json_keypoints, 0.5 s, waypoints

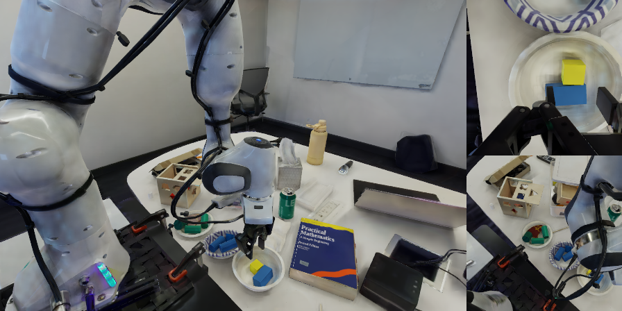R 358 -168 106, -1 0 -100, 100 -4 -1, 48. Camera -16 -470 649, 63 65 -44, 71 -70 -2
{"arm": {"points": [359.7, -167.8, 225.8, 324.2, -166.7, 106.2, 392.4, -169.5, 105.4]}}

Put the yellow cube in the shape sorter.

{"arm": {"points": [367.6, -167.9, 156.1, 332.9, -165.0, 36.3, 401.0, -169.9, 35.9]}}
